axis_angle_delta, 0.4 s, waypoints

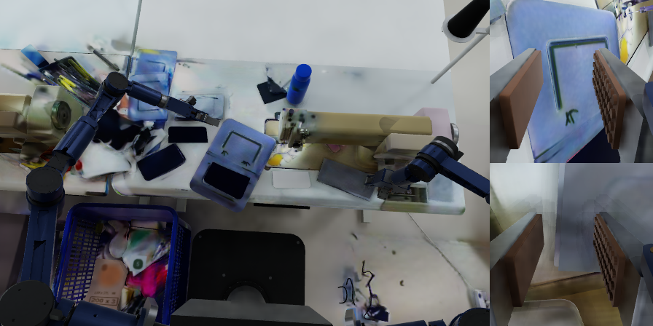R 395 -405 32, 8 -2 -100, 27 96 0, 30. L 579 150 73, -9 -80 -59, -38 -52 76, 29. Camera 144 20 1174, 26 1 -97, 5 -100 0

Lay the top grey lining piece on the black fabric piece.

right position: 0.0 0.0 -1.1; rotation: 0.35 0.75 0.57 0.2; gripper: 3.1
left position: 0.0 0.0 0.0; rotation: 0.33 -0.74 -0.59 0.1; gripper: 3.0
